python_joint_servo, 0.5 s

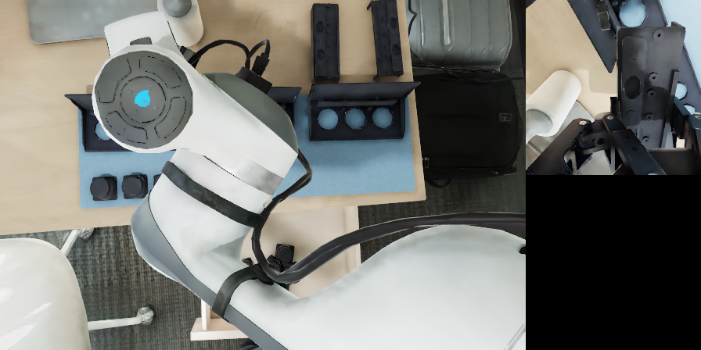R joints -3 45 28 -92 -38 144 -4, 706 268 157, 26 4 -96, -74 65 -17, 49. Camera 525 199 793, 6 -6 -100, -24 -97 4
arm.servo_j([-0.045, 0.785, 0.488, -1.600, -0.668, 2.513, -0.066])
arm.gripper.move(0.049)

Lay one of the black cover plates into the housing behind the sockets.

arm.servo_j([0.013, 0.810, 0.524, -1.630, -0.795, 2.589, -0.299])
arm.gripper.move(0.009)
